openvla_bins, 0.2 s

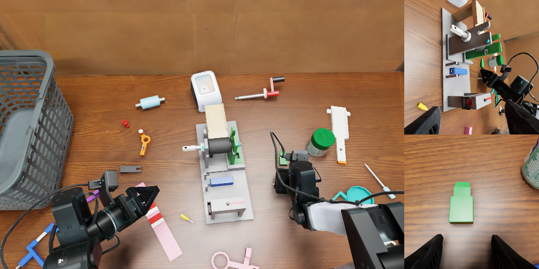R 272 118 897, 7 -29 95, 100 6 -5, 48. L -129 147 678, 64 -35 69, 53 -45 -72, 60. Camera 866, -1 -48 -88

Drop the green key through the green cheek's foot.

128 126 133 129 128 128 127 128 128 128 128 128 128 154
